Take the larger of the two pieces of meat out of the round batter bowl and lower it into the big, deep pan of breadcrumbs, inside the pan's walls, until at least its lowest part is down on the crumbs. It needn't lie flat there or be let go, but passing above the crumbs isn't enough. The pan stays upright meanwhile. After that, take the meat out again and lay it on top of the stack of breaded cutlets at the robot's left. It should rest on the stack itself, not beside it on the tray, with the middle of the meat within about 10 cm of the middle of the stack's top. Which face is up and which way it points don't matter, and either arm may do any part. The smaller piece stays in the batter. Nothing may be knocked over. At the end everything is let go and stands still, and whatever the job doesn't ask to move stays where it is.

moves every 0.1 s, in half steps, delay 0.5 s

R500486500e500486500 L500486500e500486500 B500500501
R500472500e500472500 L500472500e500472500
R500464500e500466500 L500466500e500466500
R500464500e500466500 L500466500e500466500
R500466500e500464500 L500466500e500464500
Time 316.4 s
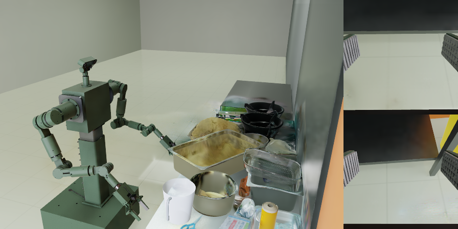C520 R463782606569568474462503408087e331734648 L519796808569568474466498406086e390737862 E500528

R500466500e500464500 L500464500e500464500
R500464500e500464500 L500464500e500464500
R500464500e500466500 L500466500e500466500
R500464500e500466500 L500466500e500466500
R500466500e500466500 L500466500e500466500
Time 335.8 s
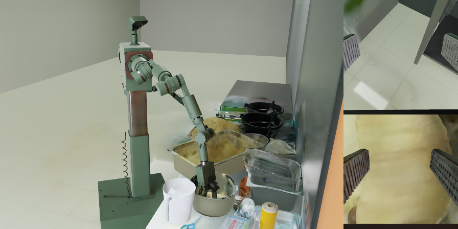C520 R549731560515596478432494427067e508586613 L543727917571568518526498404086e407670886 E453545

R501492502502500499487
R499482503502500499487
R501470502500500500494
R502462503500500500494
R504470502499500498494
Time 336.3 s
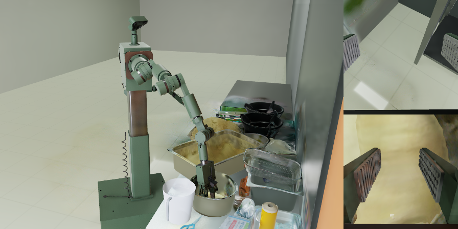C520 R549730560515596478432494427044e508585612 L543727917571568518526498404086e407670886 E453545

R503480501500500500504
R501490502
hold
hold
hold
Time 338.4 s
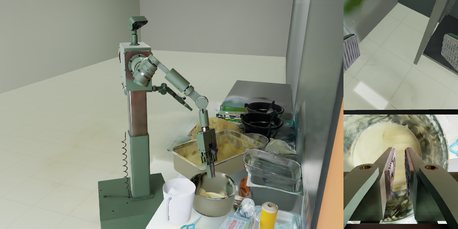C520 R549688563515597479432494427008e478562605 L543727916571568518526498403086e407670886 E453545

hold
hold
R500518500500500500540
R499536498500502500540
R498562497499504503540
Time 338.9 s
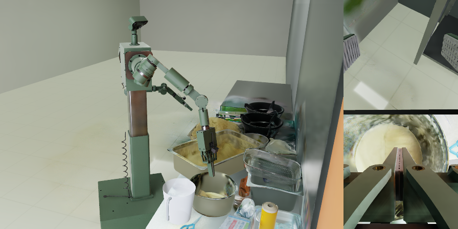C520 R549687563515596478432494427000e478562605 L543727916571568518526498403086e407670886 E453545

R499586498498504504540
R497588499497502502534e560538510
R495584499498502504523e562540514
R500560500499502503508
R496540500
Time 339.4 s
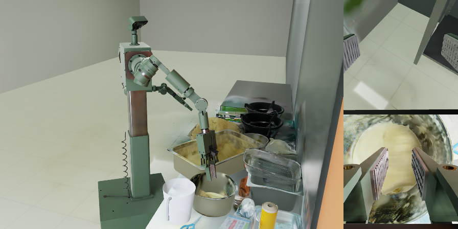C520 R549691562515596478431495428027e480562605 L543727916571568518526498403086e407670886 E453545

R498518501
R500506500
hold
hold
hold
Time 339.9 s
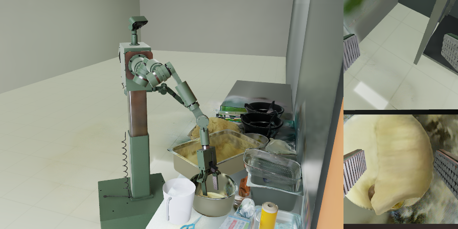C520 R549713562512596476429492430075e496571608 L543727916571568518526498404086e407670886 E453545

R498514497499502498488
R499530494501502497488
R495544491503500498492
R495550489503500498500
R495546489503502498500
R495540491
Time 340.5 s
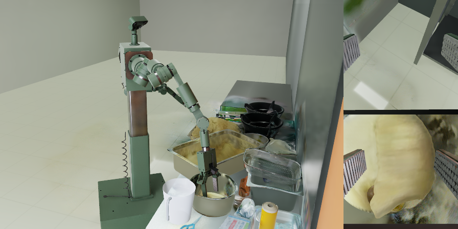C520 R549715562513596476429492430074e499573609 L543727916571568518526498404086e407670886 E453545

R496530493
R498522497
R499520498
R498520497
R499510498
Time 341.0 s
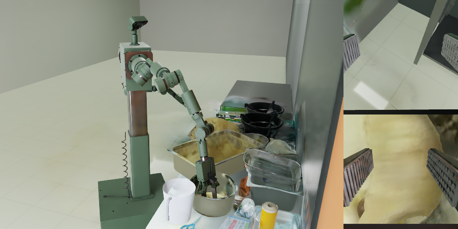C520 R549726559515596479428496430062e506581612 L543727916571568518526498404086e407670886 E453545

hold
hold
hold
R498500501502500499493
R497500499503500498493
